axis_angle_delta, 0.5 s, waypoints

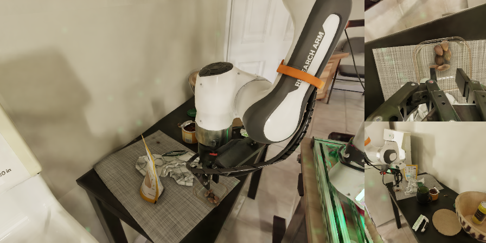R 393 181 70, -1 0 -100, 46 89 0, 33. Camera 282 573 542, 38 -76 -54, -91 -42 -4

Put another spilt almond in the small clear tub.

position: 4.4 -2.3 5.1; rotation: -0.01 -0.02 1.00 3.3; gripper: 3.3
